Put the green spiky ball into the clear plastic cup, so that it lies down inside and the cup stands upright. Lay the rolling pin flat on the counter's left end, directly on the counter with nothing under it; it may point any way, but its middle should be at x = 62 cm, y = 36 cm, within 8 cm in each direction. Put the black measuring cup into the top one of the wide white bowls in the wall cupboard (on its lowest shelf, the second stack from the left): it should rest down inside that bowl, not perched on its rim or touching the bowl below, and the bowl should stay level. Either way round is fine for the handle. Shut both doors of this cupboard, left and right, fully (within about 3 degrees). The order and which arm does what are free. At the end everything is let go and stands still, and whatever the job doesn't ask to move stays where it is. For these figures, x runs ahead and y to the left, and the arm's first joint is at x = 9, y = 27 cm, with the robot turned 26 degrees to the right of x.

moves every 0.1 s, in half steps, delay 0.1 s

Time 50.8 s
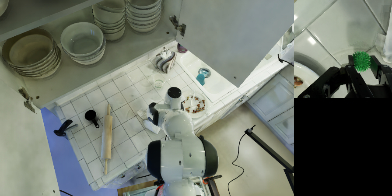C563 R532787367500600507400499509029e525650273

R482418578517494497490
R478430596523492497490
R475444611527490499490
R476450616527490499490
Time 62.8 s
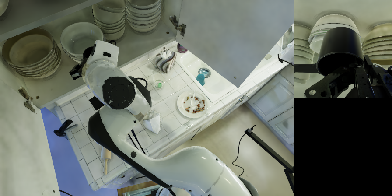C563 R440635359452556568419501442006e552649238

R491492512
R499494504
hold
hold
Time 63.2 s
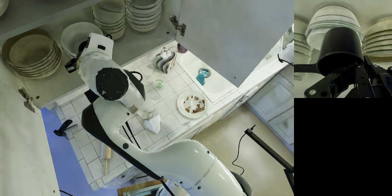C563 R439634360452556568419501441006e546647242

R483498525
R466500548
R445500577
R438500583
R445506580
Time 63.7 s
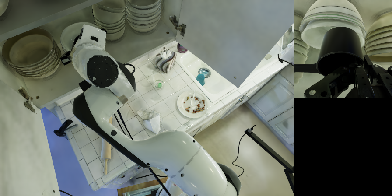C563 R430635373452556568419501442006e536645248

R450516573498500500495
R462534555496500499495
R471546541
R483548525496498497495
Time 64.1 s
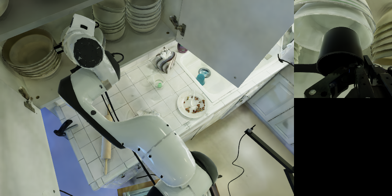C563 R421643385453558566419501442006e523645255

R488546518496498497495
R492534511495500497495
R494530507495500497495
R499522506
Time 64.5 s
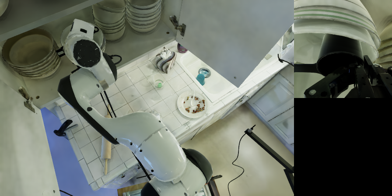C563 R419651387454562564419500441006e520646256

R499518504496500497495
R500510502
hold
R500496502
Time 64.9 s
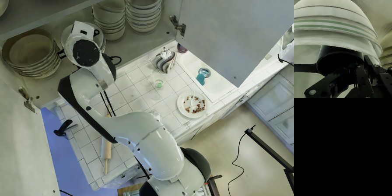C563 R419654387455563563419501441006e519646257

hold
hold
hold
hold
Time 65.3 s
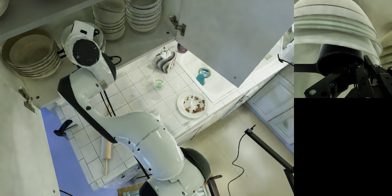C563 R419653388455563563419501441006e519646257

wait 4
R500500500500500500514
R500500500500500500513
R500500500500500500512
hold
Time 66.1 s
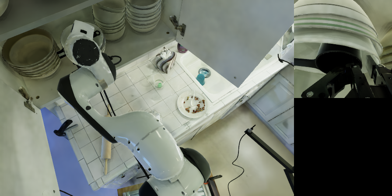C563 R419653388455563563419501441019e519646257

R508478491504500503500
R514456482509500506500
R531440457509500506500
R545444440507500506500
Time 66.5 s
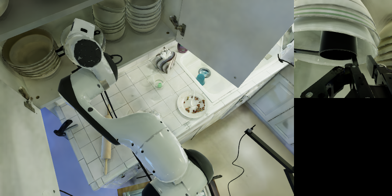C563 R422645384453559566419501441018e525645254

R555450422505500503500
R559458412505502503500
R559474402
R562484398504502503500
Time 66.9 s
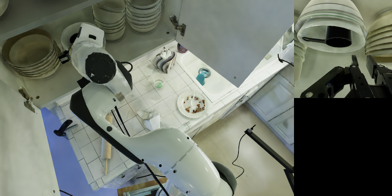C563 R433635366451555568419501441018e540646244

R552492417504500503500
R540496435
R517502475
R503502495
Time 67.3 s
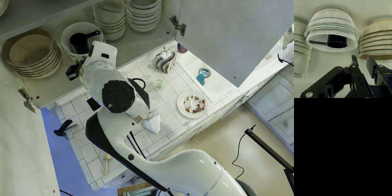C563 R441633352450553568419500441018e552649235

R499504504
hold
hold
hold
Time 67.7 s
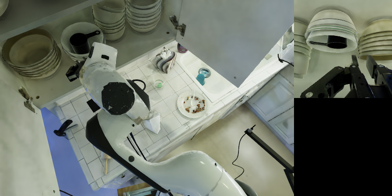C563 R441634353450553568419501441018e552649234

hold
hold
hold
hold
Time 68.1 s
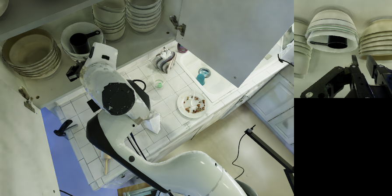C563 R441634353450553569419501441018e553649234

hold
R506488471502498502540
R512476443504496503540
R523464401505494503540
R526460385504494503540
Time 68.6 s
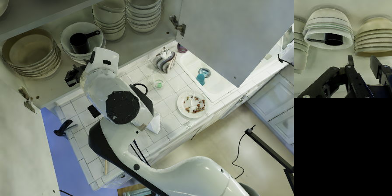C563 R443629342447550568421500438039e558652230

R526456375505494505540
R526456377505494505536
R524458376505492503527
R523456378504492503518
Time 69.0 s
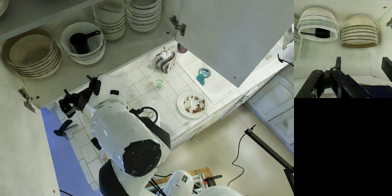C563 R448619316441545567425500434075e568660221

R521454378503492505509
R518454375503492505500
R514456372504492503500
R512454374504492503500
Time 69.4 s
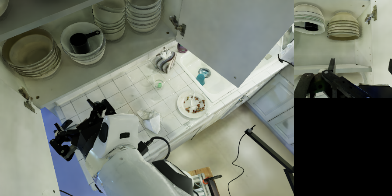C563 R453608289436540565429500430084e574666215

R506452375505492503500
R502452374505490503500
R485454374503492505500
R475454376503492505500
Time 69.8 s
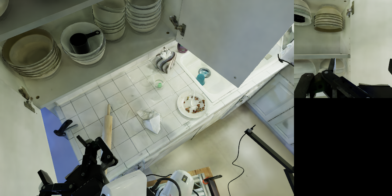C563 R454598263430535562434500425084e574668211

R440464387504494503500
R417472399502496500500
R390486440
R383494474
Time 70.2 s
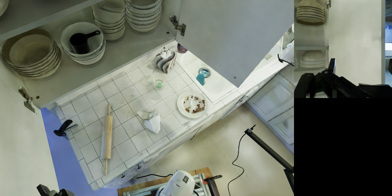C563 R438592243427532560436501423084e565663208

R394500519
R410498543
R442498543
R457498530
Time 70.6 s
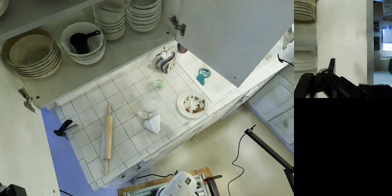C563 R419592250427532560436500423084e553657209

R484498509
R494500501
R496500497
R496502499
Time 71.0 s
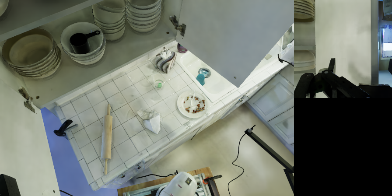C563 R418592251427532560436500423084e551655210

R496502501
R496502501
hold
hold
hold
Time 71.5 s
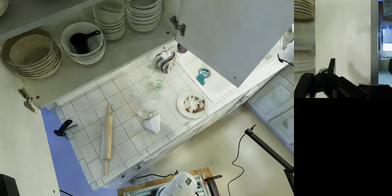C563 R417592251427532560436500423084e551655210

hold
hold
R526500512
R552500525
R578502539500504500500
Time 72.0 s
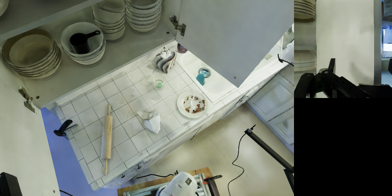C563 R422591254428532561436501423084e553657209

R580506539500506500500
R580506549500508500500
R577504551500506500500
R574504556500504500500
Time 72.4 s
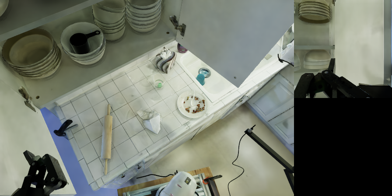C563 R438591263431532564432500426084e561661208

R573504560500506500500
R567504563500506500500
R564504566500506500500
R561504570500506500500
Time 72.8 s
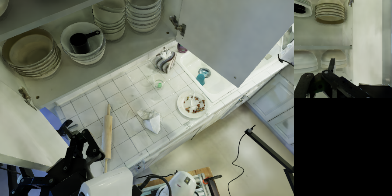C563 R452591275433533567429500430084e567664208

R558504573500508500500
R552504576502508500500
R547502579502506500500
R544502585500506500500
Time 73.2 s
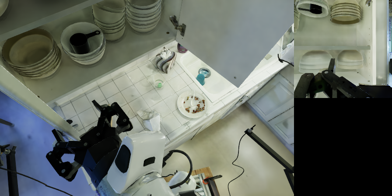C563 R464592291437532571425500433084e569665209

R539502586500508500500
R531500588502508500500
R526500589502508500500
R522502592500508500500
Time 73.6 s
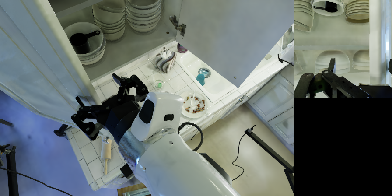C563 R471592309441532574422500438084e569663212

R518502592500508500500
R512500592500508500500
R510500592500506500500
R503498595502506498500
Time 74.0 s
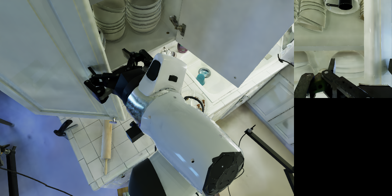C563 R475592328445533577418500442084e565659217

R497498593502506500500
R489500592500506500500
R485500591
R477498591
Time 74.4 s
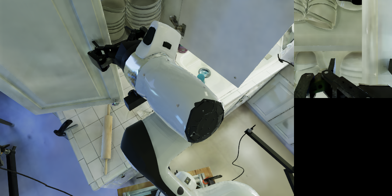C563 R473592347449533580416501446084e558653225

R473498590
R470498588
R468498583
R473498564
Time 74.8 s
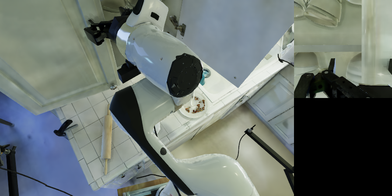C563 R468592365449533579416501446084e550648235

R476498546
R482498529
R485500525
R489502516
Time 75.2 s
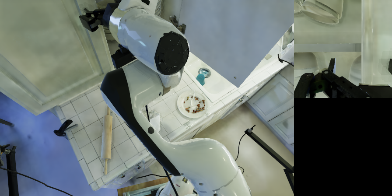C563 R464592372449533579416501446084e545646241

R495500505
hold
hold
R498506500
